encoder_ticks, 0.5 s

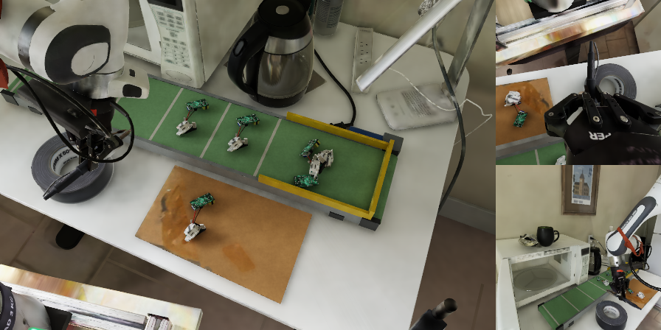R joints -6 3 -2 -151 10 131 4, 316 -16 104, -37 18 -91, 37 93 4, 19. Camera -52 -413 818, 51 12 -85, 23 -97 0
1981,2081,2026,331,2162,3536,2098,19

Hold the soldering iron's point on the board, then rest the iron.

2053,2080,2089,298,2134,3667,2163,0
